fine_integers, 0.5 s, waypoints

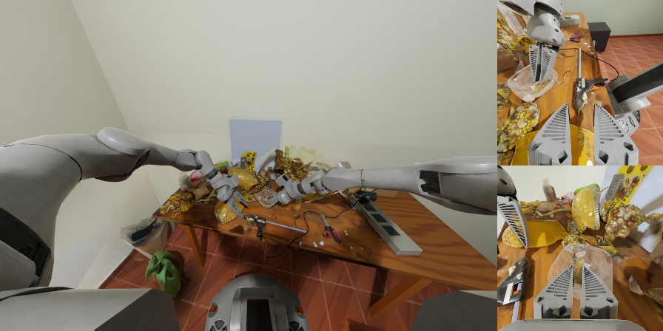R 490 -77 32, 42 55 -72, 80 -61 0, 18. L 386 66 59, -17 -58 -80, -96 28 0, 59. Base. Camera -121 26 623, 87 2 -50, 1 -100 -1
49030,-7705,3151,-23637,-11739,-9606,1834,38646,6587,5942,15404,-20656,5178,5914,0,0,0

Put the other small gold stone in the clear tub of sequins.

48129,-8610,7130,-23541,-12053,-9447,1954,38650,6588,5949,15406,-20650,5176,6006,0,0,3
